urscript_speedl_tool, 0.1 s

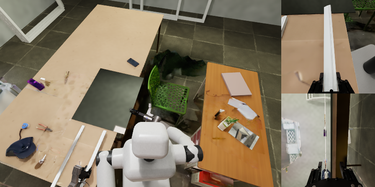R -97 1287 635, -90 4 44, 3 100 -2, 43. L -393 1222 137, 22 64 73, 96 0 -28, 30. Camera 1288, -1 84 54, 100 1 0

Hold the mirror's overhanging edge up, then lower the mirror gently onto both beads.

speedl(in_tool([-0.001, -0.003, 0.013, -0.03, 0.02, 0.03]), a=5) # right
rq_move(141) # right
speedl(in_tool([0.000, 0.000, 0.000, 0.00, 0.00, 0.00]), a=5) # left
rq_move(255) # left
